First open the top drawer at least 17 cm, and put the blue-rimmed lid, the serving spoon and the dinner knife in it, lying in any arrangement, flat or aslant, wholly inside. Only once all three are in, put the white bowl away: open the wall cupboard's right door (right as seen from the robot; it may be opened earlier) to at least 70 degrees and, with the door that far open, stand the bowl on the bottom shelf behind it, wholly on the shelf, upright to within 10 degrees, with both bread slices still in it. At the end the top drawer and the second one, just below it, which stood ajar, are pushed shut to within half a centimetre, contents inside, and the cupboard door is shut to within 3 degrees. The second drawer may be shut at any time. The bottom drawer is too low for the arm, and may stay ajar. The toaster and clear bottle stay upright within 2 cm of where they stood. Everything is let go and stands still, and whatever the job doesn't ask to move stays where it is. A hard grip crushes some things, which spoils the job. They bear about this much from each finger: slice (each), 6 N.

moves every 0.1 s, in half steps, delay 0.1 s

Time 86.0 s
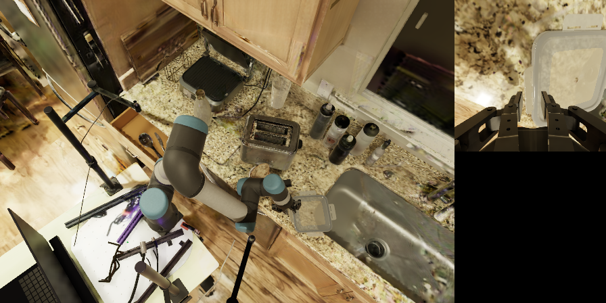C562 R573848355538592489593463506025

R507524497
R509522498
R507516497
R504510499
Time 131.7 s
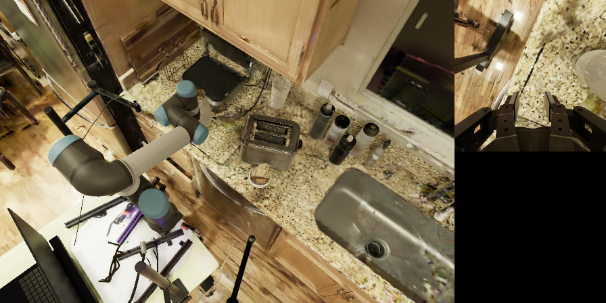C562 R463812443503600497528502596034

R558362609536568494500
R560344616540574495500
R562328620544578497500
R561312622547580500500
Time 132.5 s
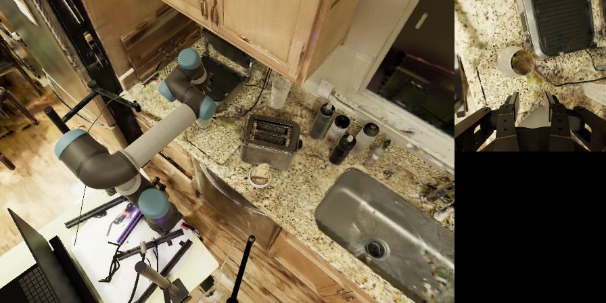C562 R477773471513595527577473558034

R536272596559580521500
R530272588558576523500
R522276579558570527500
R515282569555566529500
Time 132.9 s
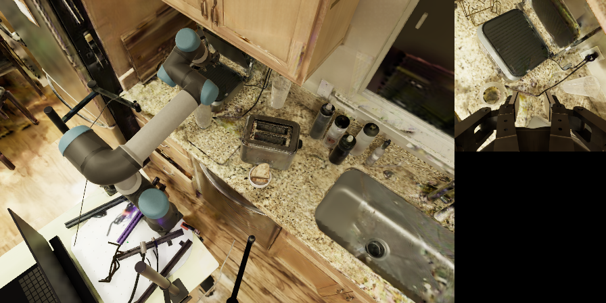C562 R481745483518588544593470522034

R509292559555560531500
R503304550551554530500
R499320541546548531500
R497338532543542528500
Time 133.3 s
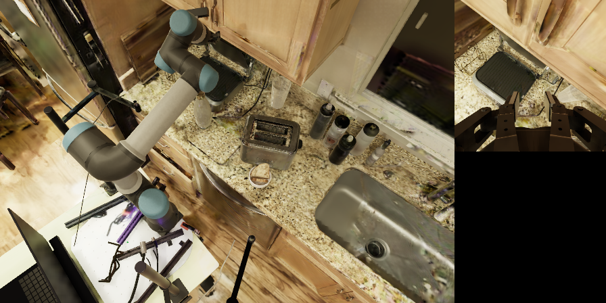C562 R482720491522578558597480491034

R494358525537536527500
R494382519532530523500
R495406513526522520500
R496434509519516515500
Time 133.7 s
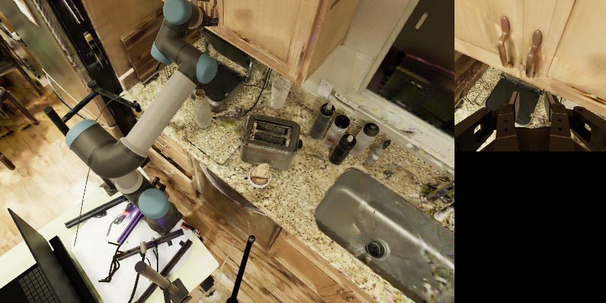C562 R482702494524570567596493473034

R499460506512510509500
R502478502507506506500
R502490500
R504496501
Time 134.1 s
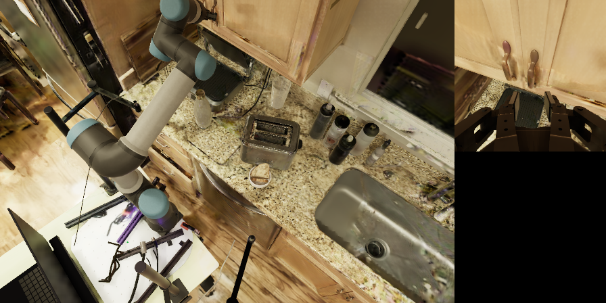C562 R481695495524567570595500468034

hold
R504502501
R504502501
hold
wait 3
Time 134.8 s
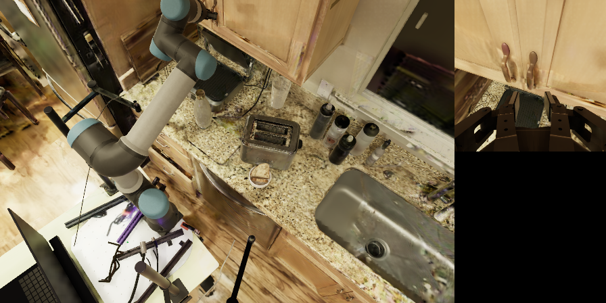C562 R481695495524567570595500467034

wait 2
R500508508
R504516517
R507524524
R508530530
R507534532
R507534532
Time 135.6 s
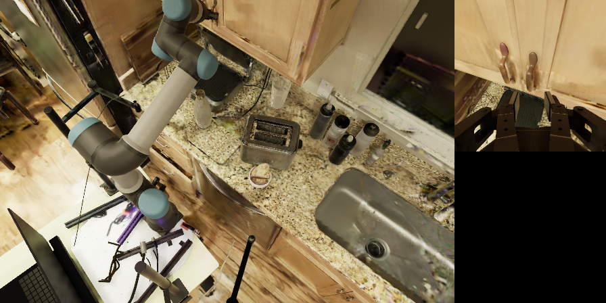C562 R482697497524567571595500467034

R508532530
R505524524
R505522522
R504522519
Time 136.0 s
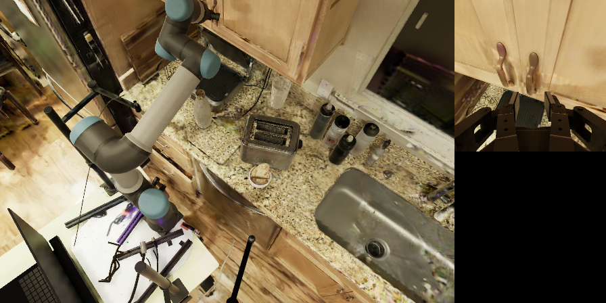C562 R483700501524567571595500467034

R504522519
R504522519
R502520519
R502520517
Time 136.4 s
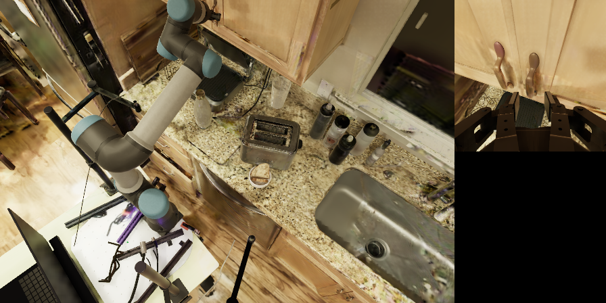C562 R484702503524567571595500467034

R502518517
R503518515
R501516513
R501514513
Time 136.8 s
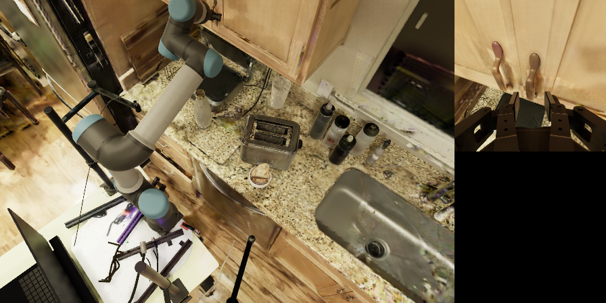C562 R485704505524567571595500467034

R500514510
R500512508
R500512508
R500510508
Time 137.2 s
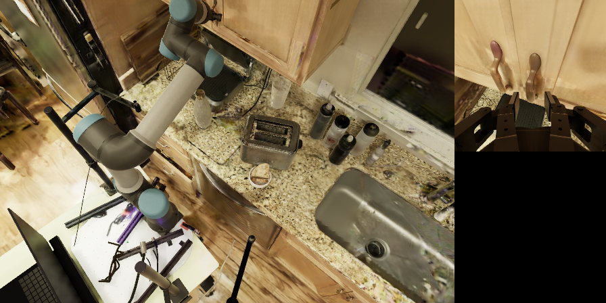C562 R485705506524567571595500467034

R500510508
R500510508
R500510508
R500510508
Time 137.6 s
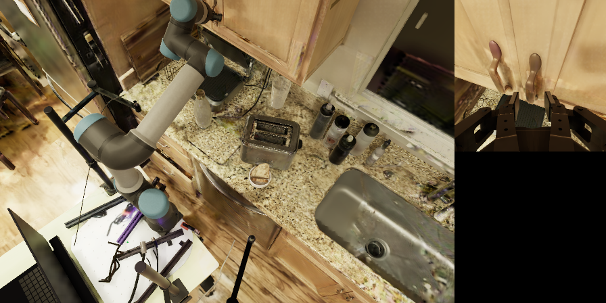C562 R485705507524567571595500467034

R500510508
R501510506
R501510506
R501510506
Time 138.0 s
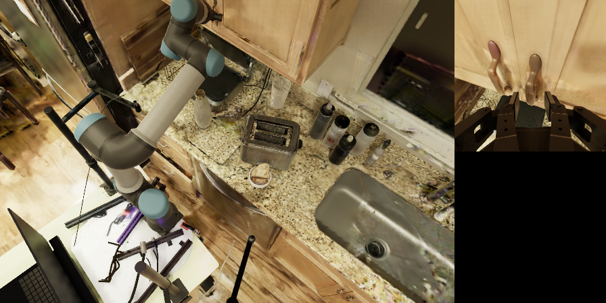C562 R485706507524567571595500467034

R500512508
R498510508
R499510506
R497508503
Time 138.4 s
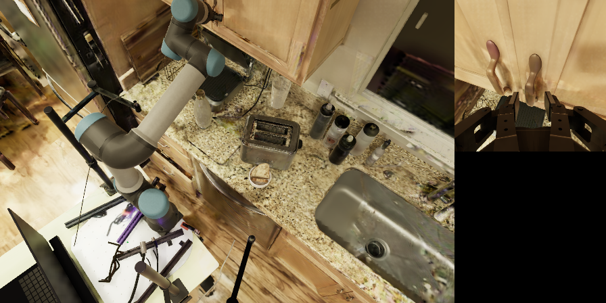C562 R486707508524567571595500467034

R497506503
R498506502
R498504502500500500466
R498504502500500500466
R500504502500500500466
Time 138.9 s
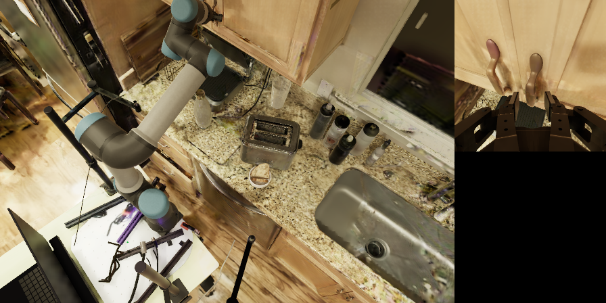C562 R486707508524567571595500467034

hold
R500500500500500500475
R502500500500500500486
R502500500500500500485
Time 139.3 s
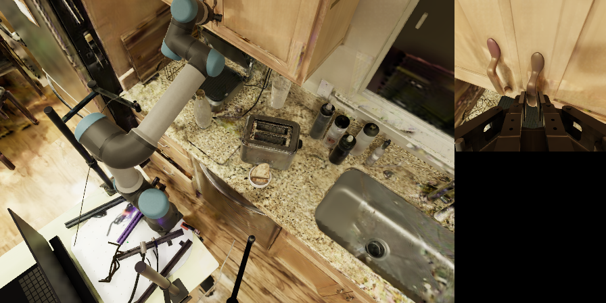C562 R485707508524567571595500467014

R502500500500500500485
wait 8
R496500491500496500490
R490500481500494500490
R484500472500490500490
R478500462498488500490
R475500458498486500490
R475500456498486500490
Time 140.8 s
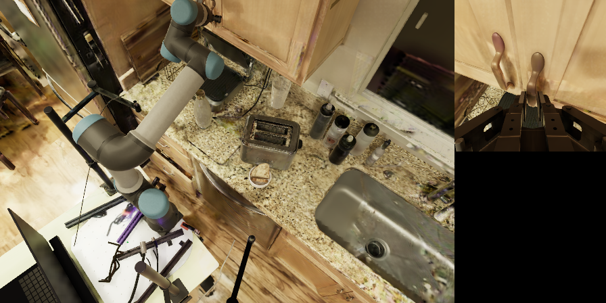C562 R484707506522566571596500471014

R473500453500486500490
R473500453500486502490
R475500456500486502490
R477500454500486502490
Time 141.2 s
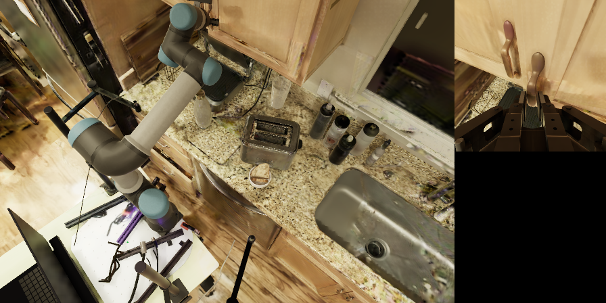C562 R481707501518567573597500476014

R477500454500486502490
R478500452500486500490
R478500450500486500490
R478500450500486500490
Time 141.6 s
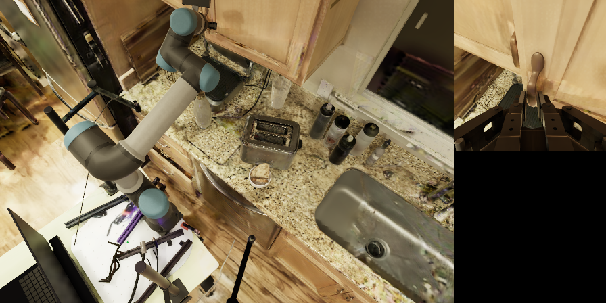C562 R478707496513567573598500482014

R480500451500486500490
R482500453498488500490
R482500453498488502490
R484500453498488502490
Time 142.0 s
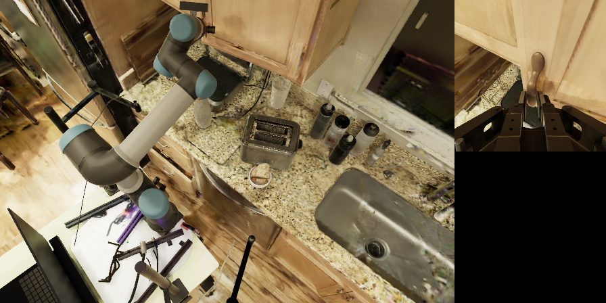C562 R475707490509567574599500488014

R484500451500486502490
R484500451500486500490
R485500449500486500490
R485500449500486500490
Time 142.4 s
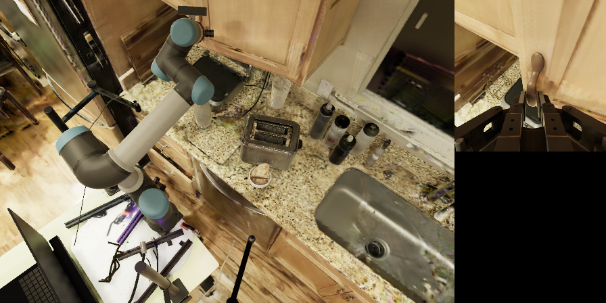C562 R473707485505567574600500493014

R486500452500486500490
R488500452500486500490
R488500450500486500490
R488500450500486500490
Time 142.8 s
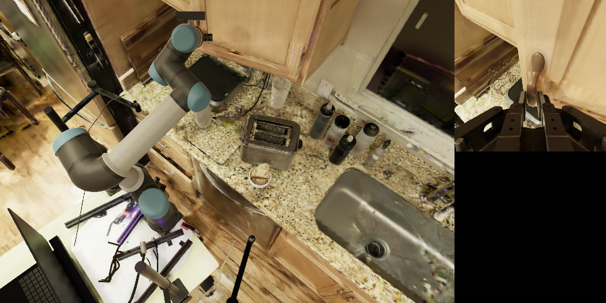C562 R472707480501567574600500499014

R489500448500486500490
R489500448500486502490
R489500448500486502490
R490500451500488502490
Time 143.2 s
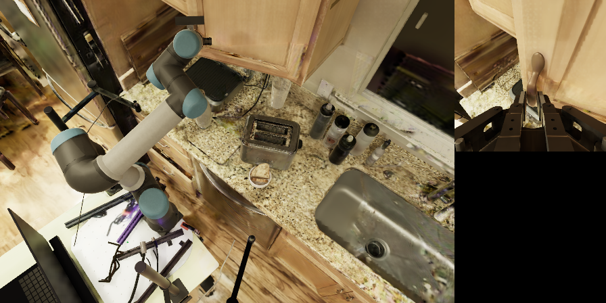C562 R470707474496567574600500506014

R492500451500488500490
R493500449500488500490
R493500449500488500490
R495500448500486500490
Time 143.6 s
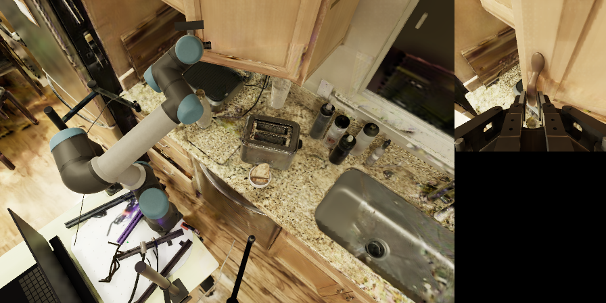C562 R469707468492567574599500511014

R495500448500486500490
R495500448500486500490
R495500450498488500490
R497500450498488502490
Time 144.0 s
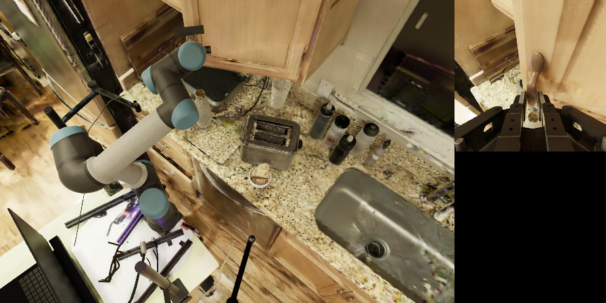C562 R468707462487566574599500517014

R497500448498488502490
R499500449500488502490
R500500447500486500490
R500500447500486500490
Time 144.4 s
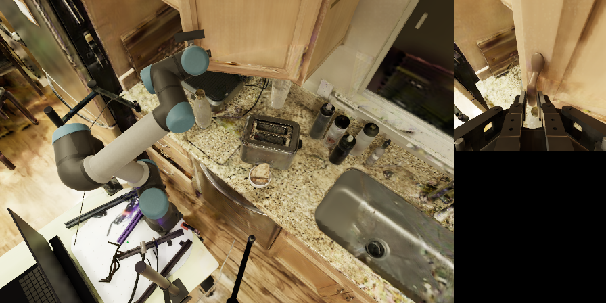C562 R468707457483567573597500522014

R500500447500486500490
R501500449500488500490
R501500449500488500490
R503500449500488500490
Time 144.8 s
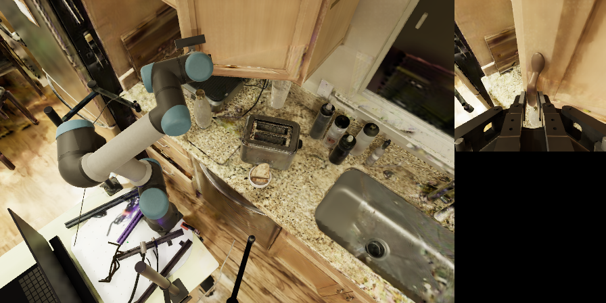C562 R468707451479567572596500528014

R503500449498486502490
R505500448498486502490
R505500448498486502490
R506500446500486500490
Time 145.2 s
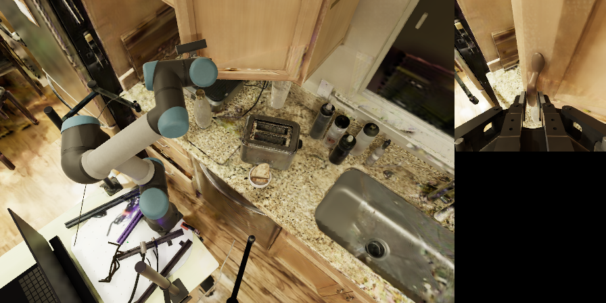C562 R468707445475567570594500534014

R505500450500488500490
R507500450500488500490
R507500450500488500490
R509500449498486500490
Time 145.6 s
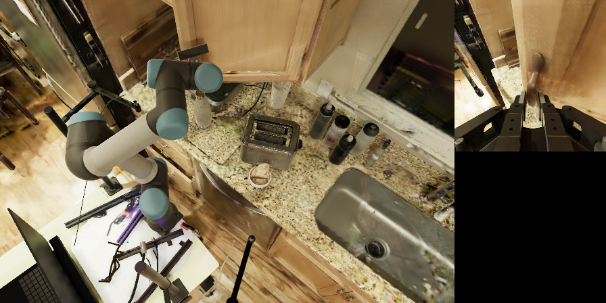C562 R468707439471567569592500539014

R509500449498486500490
R510500447498486500490
R510500447500486502490
R509500449500486502490
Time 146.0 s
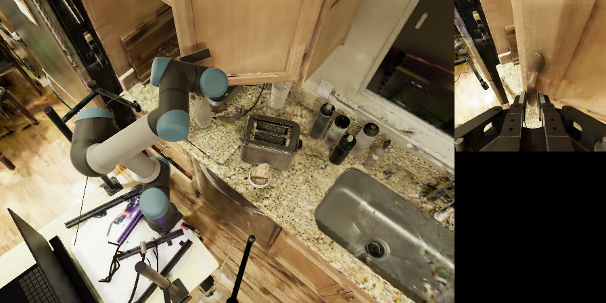C562 R469707434468567567590500544014

R511500449500486502490
R513500450500486500490
R513500450500486500490
R513500450498486500490
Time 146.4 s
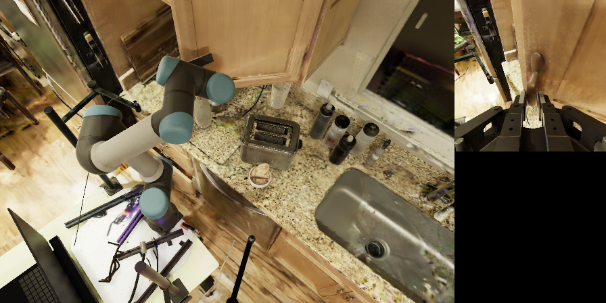C562 R471707428463567565587500549014

R516500448498486500490
R516500448498486500490
R515500450500486500490
R515500452500486500490
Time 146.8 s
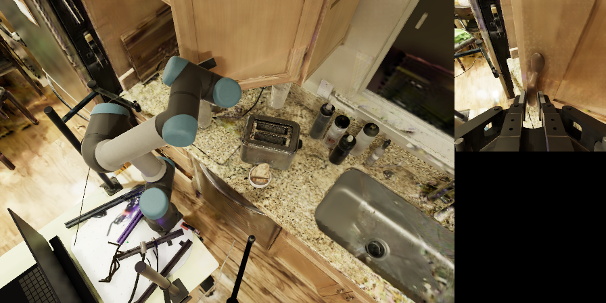C562 R472707422460567563584500554014

R517500452500486500490
R519500451500486500490
R519500451500486500490
R519500449498486500490
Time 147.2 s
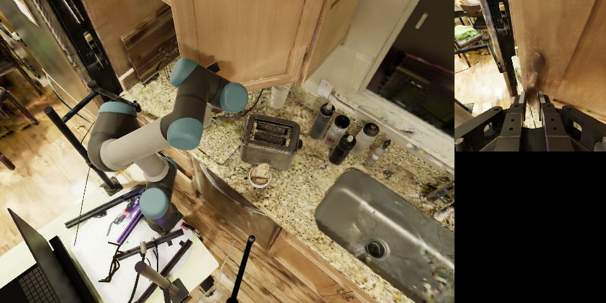C562 R474707417456567560581500559014

R519500449498486500490
R519500451498486500490
R521502451500486500490
R521502451500486500490
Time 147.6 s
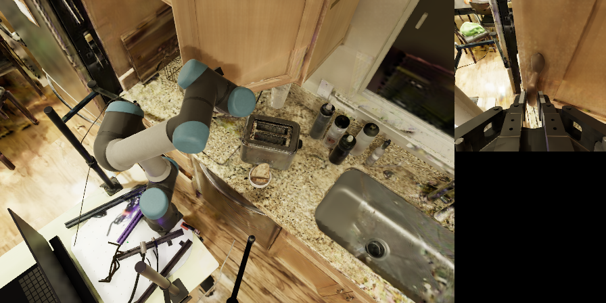C562 R476707412453567558577500563014

R523502452500486500490
R523502452500486500490
R525502452498486500490
R525502450498486502490
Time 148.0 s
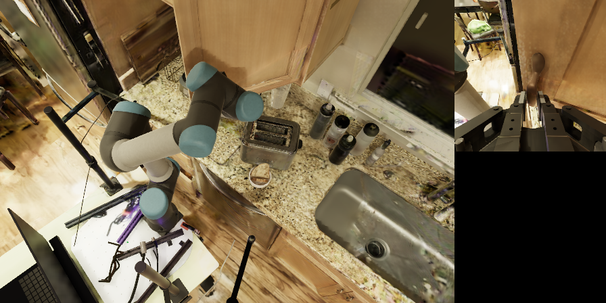C562 R479707406450567555574499568014

R524502454498486502490
R524502454500486500490
R526502455500486500490
R526502455500486500490
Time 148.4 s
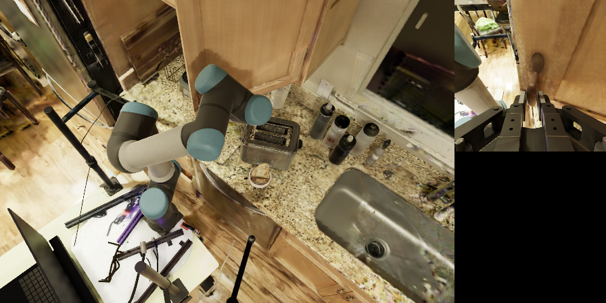C562 R481707401447567552570500572014

R529502453500486500490
R529502453500486500490
R529502453498486500490
R528502455498486500490
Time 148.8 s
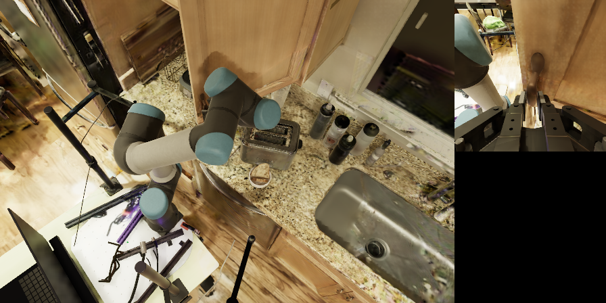C562 R485707396444566549565500576014

R528502455498486500490
R530502457500486500490
R530502457500486500490
R529502459500486500490
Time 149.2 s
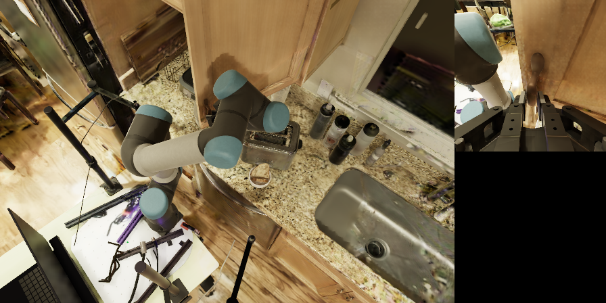C562 R488707392441567546561500579014

R529502461500488500490
R527502463500488500490
R524502466500490500490
R523502470498490500490
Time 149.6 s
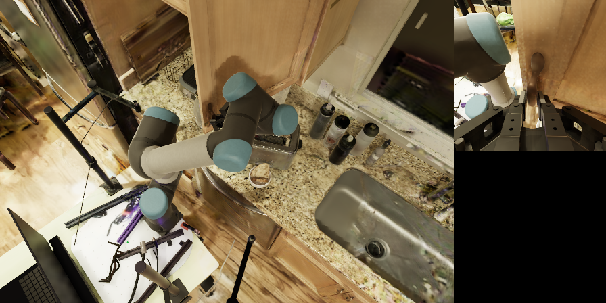C562 R491707388439566543557500582014

R521502472498492500490
R515502477498492500490
R512502482
R507502487
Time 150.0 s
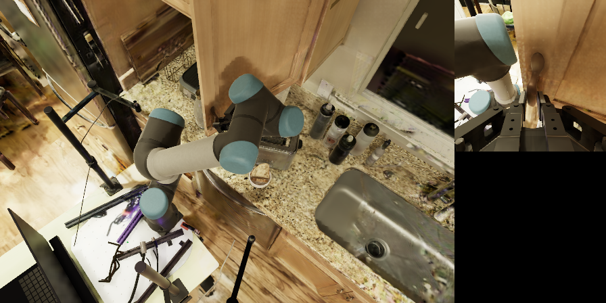C562 R493707385437567540554500584014

R504502491500498500517
R502502492500498500517
R502502492500500500517
R501502494500500500517
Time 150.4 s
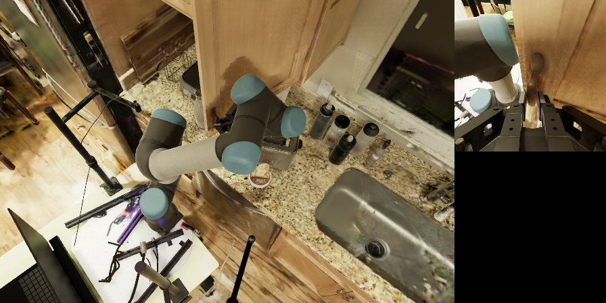C562 R494707384437567540553500585015

R501502494500500500515
R501500496
hold
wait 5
R502500498
